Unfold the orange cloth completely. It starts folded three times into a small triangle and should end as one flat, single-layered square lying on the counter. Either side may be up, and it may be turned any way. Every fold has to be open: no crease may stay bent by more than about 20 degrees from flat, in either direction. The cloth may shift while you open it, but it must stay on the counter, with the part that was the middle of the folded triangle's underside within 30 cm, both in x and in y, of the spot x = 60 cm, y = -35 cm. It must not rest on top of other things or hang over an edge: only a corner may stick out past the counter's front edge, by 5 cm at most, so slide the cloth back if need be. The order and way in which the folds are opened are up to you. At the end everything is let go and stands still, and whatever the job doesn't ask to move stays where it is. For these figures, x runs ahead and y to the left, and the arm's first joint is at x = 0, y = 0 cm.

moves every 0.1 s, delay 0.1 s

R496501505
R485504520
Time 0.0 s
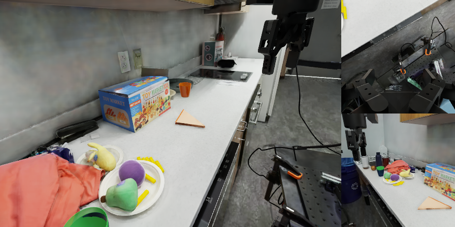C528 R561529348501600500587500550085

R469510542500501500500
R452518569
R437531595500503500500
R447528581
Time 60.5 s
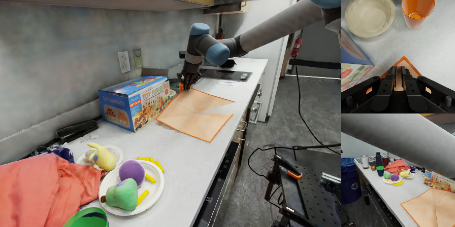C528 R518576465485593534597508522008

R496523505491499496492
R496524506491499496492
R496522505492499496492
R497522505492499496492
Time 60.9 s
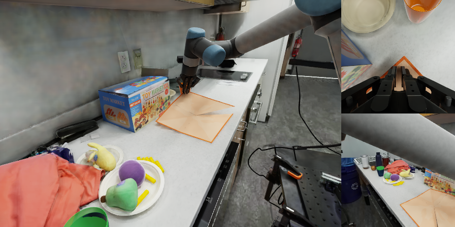C528 R517581466487596527597506523008

R497521505491500496492
R497521505491500496492
R497520504491500496492
R498518504492500496492
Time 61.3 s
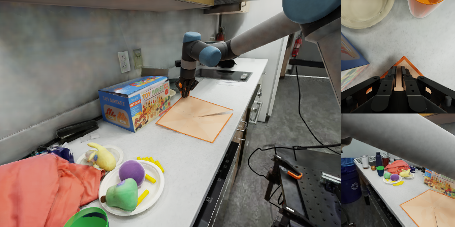C528 R516587466491598520597504523008

R498517504493500497492
R499515504493500497492
R499513504494499498492
R499512504494499498492
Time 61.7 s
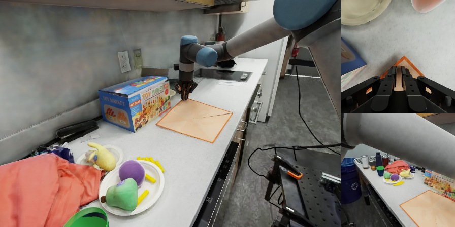C528 R515591467494599514597503523008

R499511503495500498492
R500510503495500498492
R500509503495500498492
R500508503496500498492
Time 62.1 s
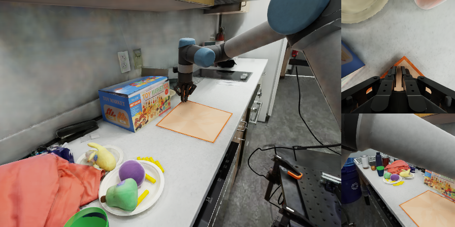C528 R515594467496599509597502524008

R500507503496500498492
R500507503497500498492
R500506503497500499492
R500506502497500499492
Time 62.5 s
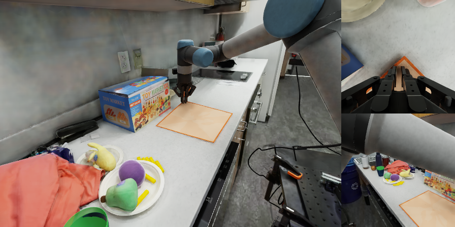C528 R515595467497600506597501524008

R500505502
R500505502497500499492
R500505502
R500505502
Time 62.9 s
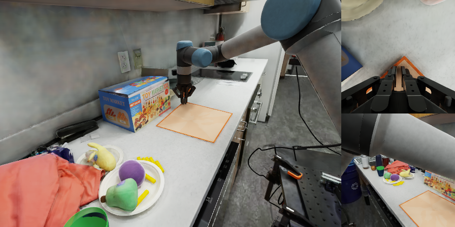C528 R515597467498600504597501524008

R500505502498500499492
R501504503
R500504503498500499492
R500504502
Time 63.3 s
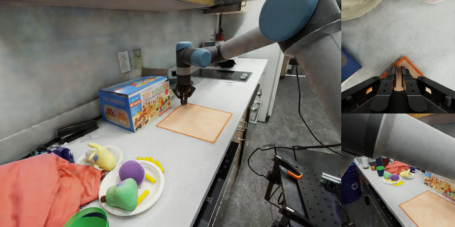C528 R515598467499600502597500524008

R500504502497500499492
R500505502
R500504502
R501503502
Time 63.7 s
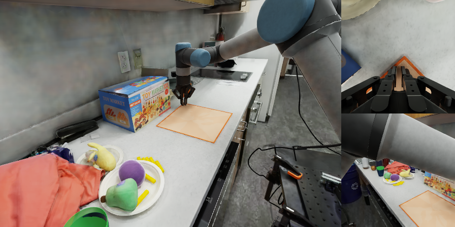C528 R514599467500600500597500524008

R501502502
R501501502
R501500502
R501500502
R501500502
R501500502
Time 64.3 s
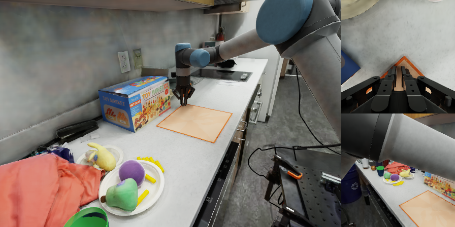C528 R515599468500600500597500524008

hold
hold
hold
hold
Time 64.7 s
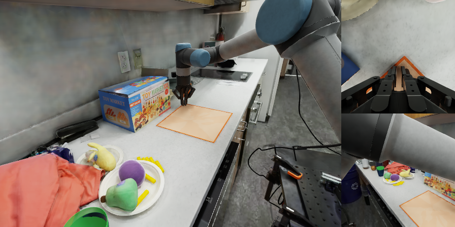C528 R515599468500600500597500524008

hold
R499500500500500500530
R499499500500500500530
R499499500500500500534
R500498499500500500534
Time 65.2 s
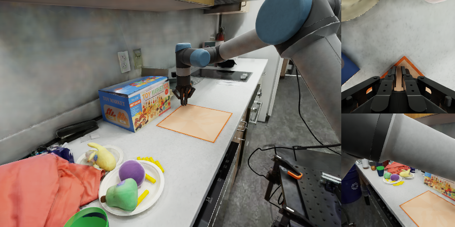C528 R515599468500600500597500524013

R500492499500500500540
R500487499500500500540
R500481499500500500536
R500476499500500500534
